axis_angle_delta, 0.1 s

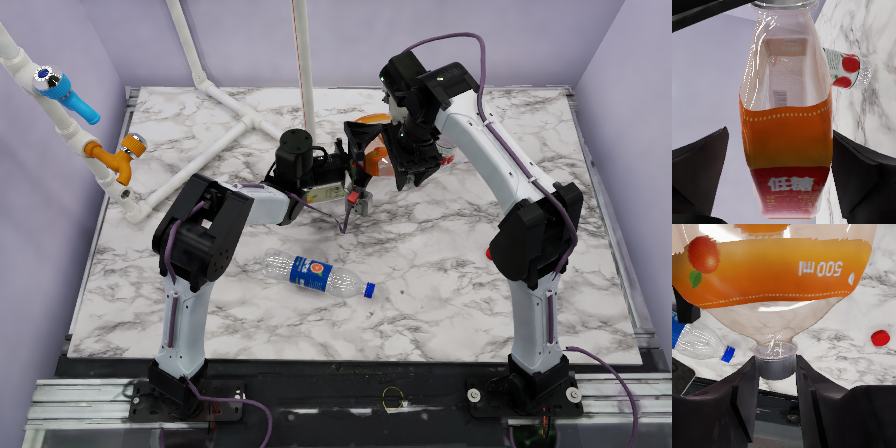R 359 -101 187, 19 10 -98, 26 -96 -5, 29. L 450 -54 167, 24 -97 -3, -25 -3 -97, 82. Camera -168 40 957, 49 -1 -87, -1 -100 0

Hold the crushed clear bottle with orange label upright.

right position: 0.0 0.0 0.0; rotation: 0.81 -0.43 0.39 0.3; gripper: 0.0
left position: 0.6 -1.5 -0.8; rotation: 0.09 0.79 0.61 1.7; gripper: 8.2
